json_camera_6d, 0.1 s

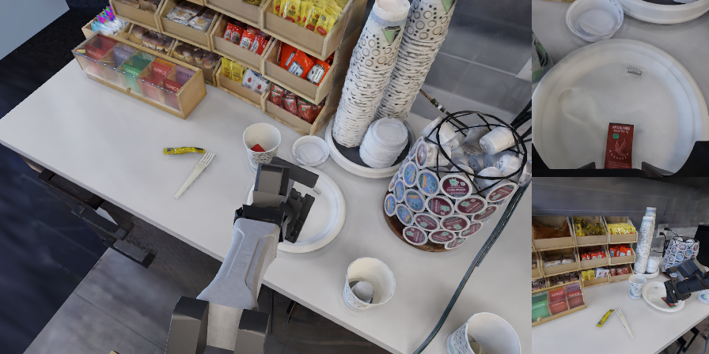R 38 104 805, 32 -4 95, 87 40 -28, 50. Camera 769, 0 -53 -85
{"arm": {"position": [0.038, 0.104, 0.805], "rotation": [0.372, -0.914, -0.161, 0.872, 0.404, -0.275], "gripper": 0.050}}

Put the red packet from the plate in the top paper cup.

{"arm": {"position": [0.040, 0.113, 0.821], "rotation": [0.355, -0.922, -0.155, 0.885, 0.385, -0.262], "gripper": 0.049}}
